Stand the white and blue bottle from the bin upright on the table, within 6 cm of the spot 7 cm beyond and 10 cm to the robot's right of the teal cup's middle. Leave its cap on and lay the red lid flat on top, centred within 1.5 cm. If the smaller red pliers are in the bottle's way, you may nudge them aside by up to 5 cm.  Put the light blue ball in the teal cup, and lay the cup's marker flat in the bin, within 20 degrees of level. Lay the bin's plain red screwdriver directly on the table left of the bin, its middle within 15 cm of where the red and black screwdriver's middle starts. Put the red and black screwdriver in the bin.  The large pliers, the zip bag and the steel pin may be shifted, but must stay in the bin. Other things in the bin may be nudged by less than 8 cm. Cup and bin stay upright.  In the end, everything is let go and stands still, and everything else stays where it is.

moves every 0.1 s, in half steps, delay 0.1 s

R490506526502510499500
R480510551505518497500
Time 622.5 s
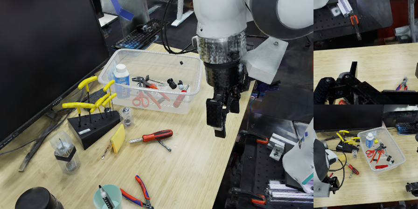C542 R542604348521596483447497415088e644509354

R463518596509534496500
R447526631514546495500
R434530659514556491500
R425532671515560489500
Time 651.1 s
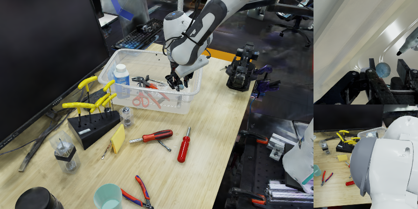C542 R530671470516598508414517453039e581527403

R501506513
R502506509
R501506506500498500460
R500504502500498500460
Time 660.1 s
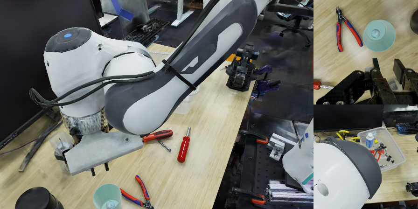C542 R466628344498600501411498455029e576519364

R517484691499494494500
R518494685499494494500
R520492677499494494537
R517490672497494495537
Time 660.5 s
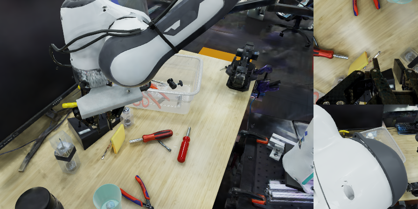C542 R465627374498600501410499456032e579518371

R513486672497494495533
R507486672497494495523
R502488673497494495514
R497492672495492495500
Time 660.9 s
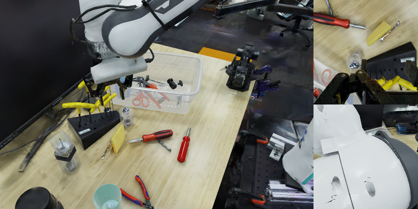C542 R467625402498600502410499456066e578519377

R494496673495492495500
R492498675495492495500
R489498676495494495500
R487498678495494495500
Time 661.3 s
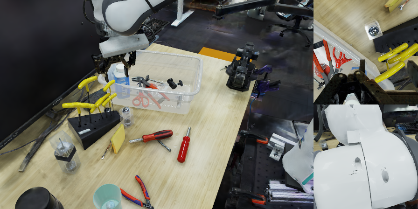C542 R467624430498600503410500455066e575523385

R486498665493494496500
R484498654493494496500
R483498623493494496500
R485498599495494497500
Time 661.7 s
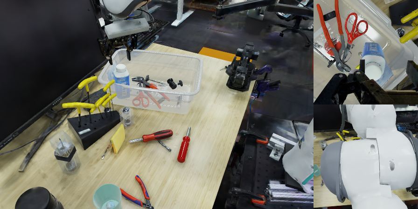C542 R466623454499600502410500456066e570531394

R486500558495494497500
R489500528495494497500
R493498511495494497500
R499496504495494497500
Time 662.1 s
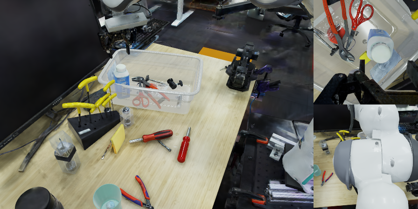C542 R464624461499600502411500455066e567536398

R502494500495494497500
R504496499495494497500
R502496500496496499500
hold
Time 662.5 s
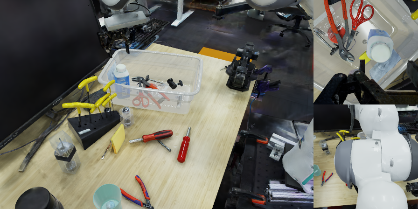C542 R464623461500600501411501454066e566537399

hold
hold
hold
hold
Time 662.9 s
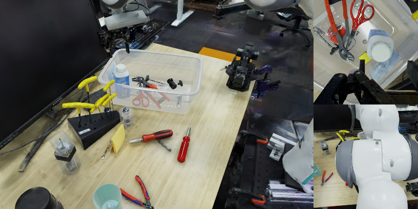C542 R465623462500600500412500453066e566538399

hold
hold
hold
hold
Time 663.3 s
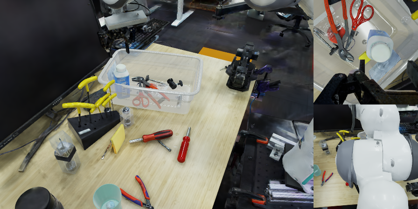C542 R464624461500600500412500453066e566538400

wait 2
R500524498
R500548498
R500566498
R498578500
R496572499
R496562501
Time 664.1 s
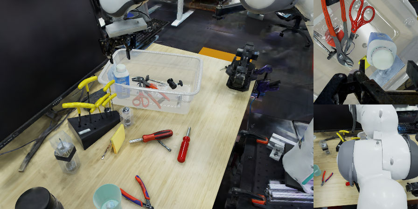C542 R465633461501600499412500453066e565540401

R498546501
R498536501
R498524500
R498514500
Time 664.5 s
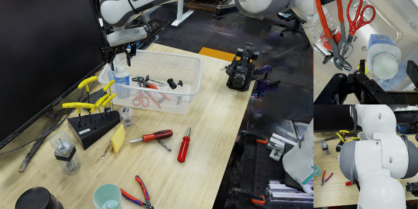C542 R464639461501600499412500453066e564542402

R498508500
R498506501
R498506500
R498506500
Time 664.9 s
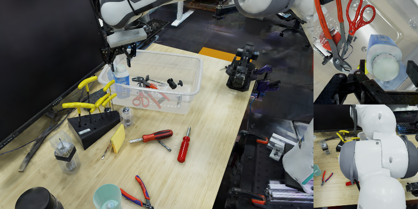C542 R464639461501600499412500453066e564542402

R500506500504500501460
R502504499502500500460
R502500499502500500460
R504496499502500499460
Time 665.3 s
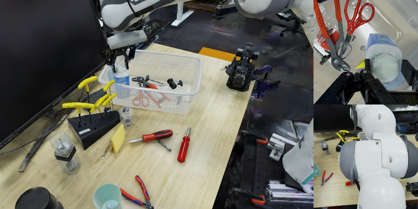C542 R464641461500600499412499453045e564542402

R504496499502500499460
R504496499502500499460
R504496501502500499460
R504496501
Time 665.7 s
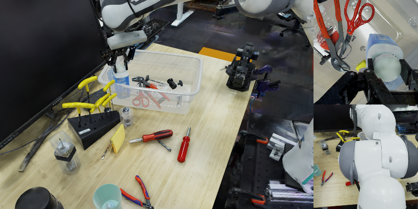C542 R464641461500600500412500453044e564542401

R503496503
R503496503
R503496503
R503496503
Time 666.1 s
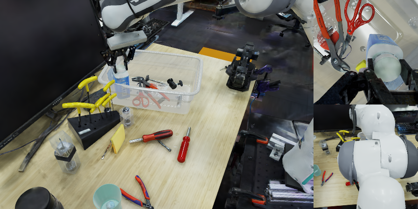C542 R464641461500600500412500452044e564542401

R503496503
R501496502
R500496502
R498496500
R498496500
